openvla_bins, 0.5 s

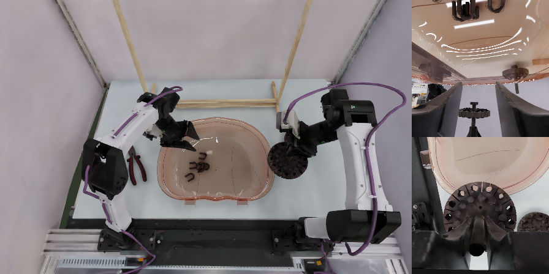R 253 43 783, -62 30 72, 17 -85 49, 15. L -47 24 939, 42 53 74, 22 -84 49, 43. Camera 976, -4 -52 -85

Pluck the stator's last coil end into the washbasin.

169 147 154 122 149 166 0 128 128 128 128 129 128 129
